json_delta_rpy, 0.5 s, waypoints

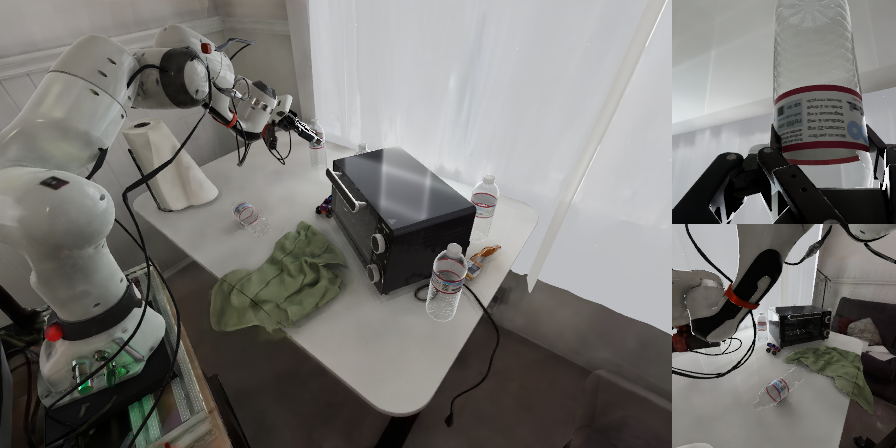R 741 433 123, 70 -22 -68, 30 95 0, 57. Camera 154 -572 635, 42 66 -62, 81 -58 -7

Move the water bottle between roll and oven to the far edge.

{"arm": {"position": {"x": -3.0, "y": -0.1, "z": -3.4}, "rotation": {"roll": -0.1, "pitch": 0.3, "yaw": -0.4}, "grip": 1.00}}
